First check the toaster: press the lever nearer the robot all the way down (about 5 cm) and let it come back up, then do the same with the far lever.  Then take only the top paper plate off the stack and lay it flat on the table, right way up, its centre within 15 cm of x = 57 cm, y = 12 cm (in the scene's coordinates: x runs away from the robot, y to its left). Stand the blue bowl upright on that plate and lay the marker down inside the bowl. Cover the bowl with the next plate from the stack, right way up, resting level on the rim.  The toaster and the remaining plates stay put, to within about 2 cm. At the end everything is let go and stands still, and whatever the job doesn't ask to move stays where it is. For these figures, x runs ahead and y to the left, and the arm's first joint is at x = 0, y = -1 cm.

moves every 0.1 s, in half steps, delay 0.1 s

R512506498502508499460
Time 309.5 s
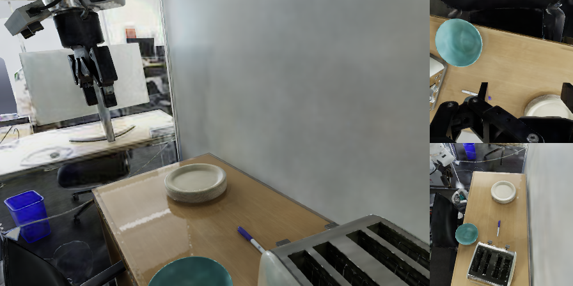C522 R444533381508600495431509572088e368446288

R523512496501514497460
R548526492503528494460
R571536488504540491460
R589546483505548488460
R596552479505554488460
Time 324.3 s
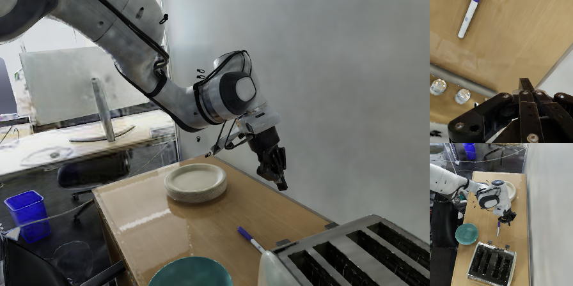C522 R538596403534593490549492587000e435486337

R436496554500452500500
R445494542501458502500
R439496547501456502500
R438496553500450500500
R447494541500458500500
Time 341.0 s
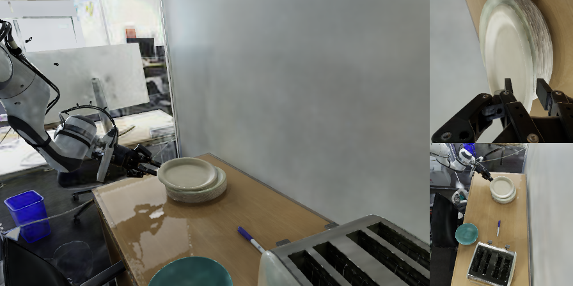C522 R444612472589546503454588509036e381509374

R515528515496494500500
R512526514496494500500
R508524514496494502500
R503520514496492502500
R501518513496492502500
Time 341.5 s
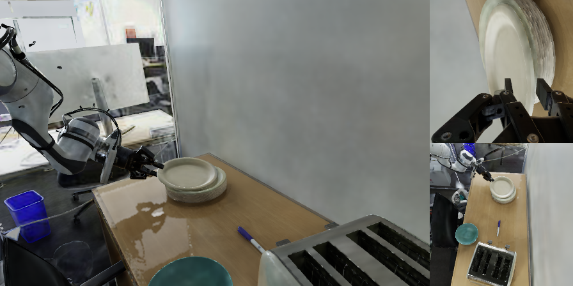C522 R447614472589545503455589509036e382511374

R499516514496492502500
R498516513496494502500
R499516510496494502500
R499514507497496504500
R498510505
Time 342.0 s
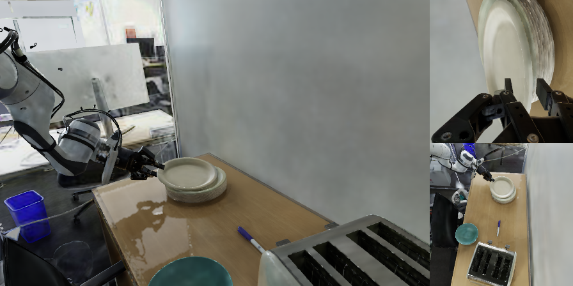C522 R447615473589545505455589507036e382512374

R499504503
hold
R497496499
R497498499
hold
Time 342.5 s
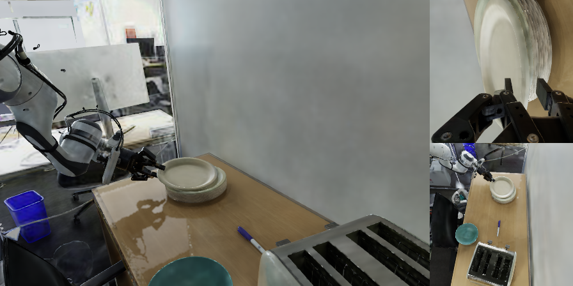C522 R447616474588546505453588506036e383513375

hold
R501498497
R501498497
R501498497
R501498497
R501498497
R501498497
R501498497
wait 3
R501498497
R501498497499500498464
R501498497499500498464
R498498496499500498467
R498498496499500498477
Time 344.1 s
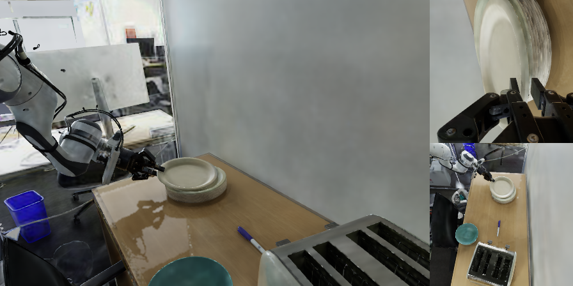C522 R447616474588546505453588506013e383513375

R498498496499500498486
R498498496500500500492
R496498497500500500492
R496500497500500500492
R496500497
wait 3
R496476497
R493454499
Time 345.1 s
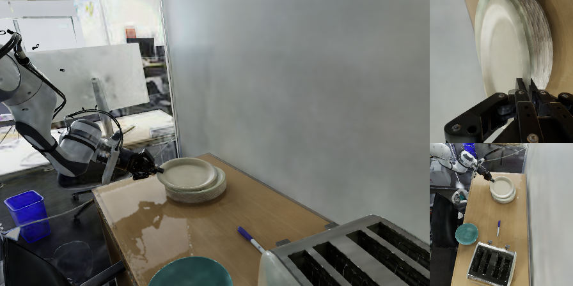C522 R446616474589546505454588506008e383511374

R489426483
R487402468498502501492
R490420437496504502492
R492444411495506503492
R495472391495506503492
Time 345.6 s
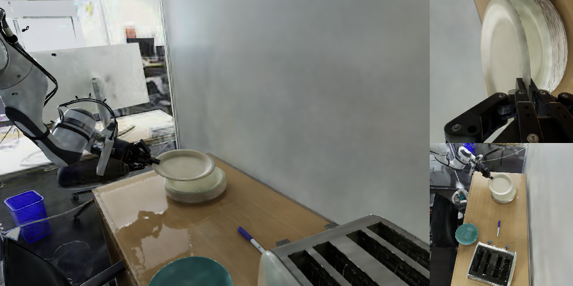C522 R444604469589546505454589505008e382500371

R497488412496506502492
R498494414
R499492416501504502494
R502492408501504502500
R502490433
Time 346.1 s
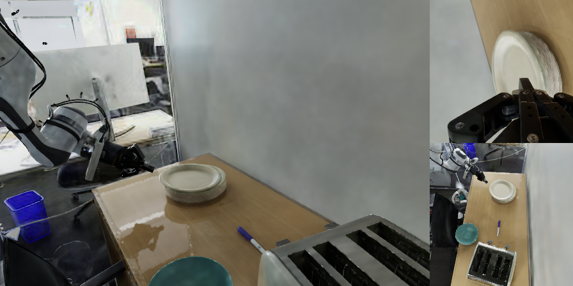C522 R444604453588547500453588503000e381490367

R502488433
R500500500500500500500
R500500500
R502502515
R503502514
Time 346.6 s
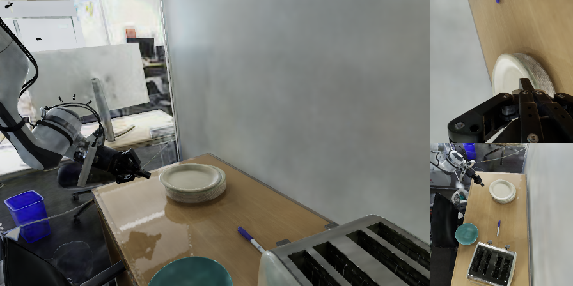C522 R443603444588547497453588502000e381484364

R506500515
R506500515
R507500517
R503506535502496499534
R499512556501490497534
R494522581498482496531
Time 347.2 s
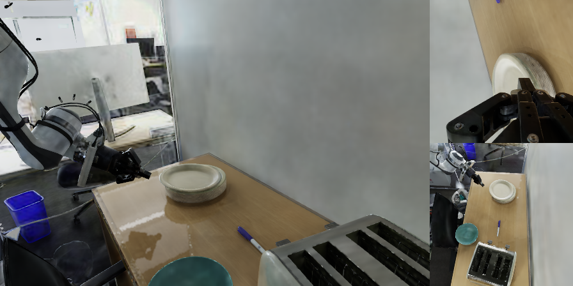C522 R443603445588547498453588502007e381485364

R491534599495474496522
R492538593495476496513
R499542590495478496500
R504544587495480496500
R508536569498484496500
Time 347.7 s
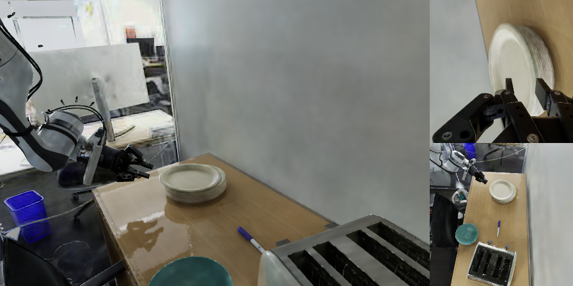C522 R441606457589545508455589496034e380491367

R519536556499488498500
R527538545499492498500
R524530535497494499500
R527532528
R527532524
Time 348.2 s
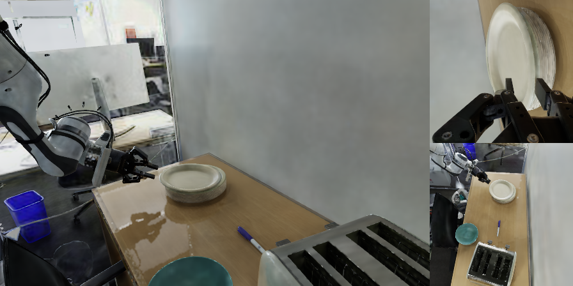C522 R444610463589543512457590493034e381497370

R529532523
R523528521
R521528521
R518526520
R520526519
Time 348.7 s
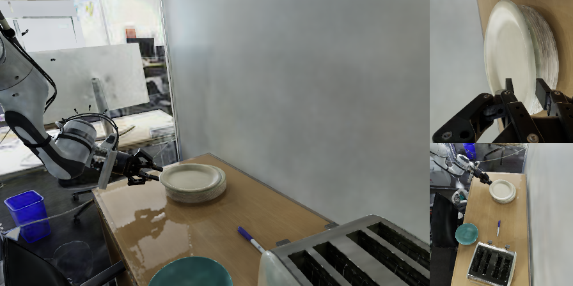C522 R448613464590543512458590493034e382500372

R520526519
R521526518
R517524518
R512520518
R509518516
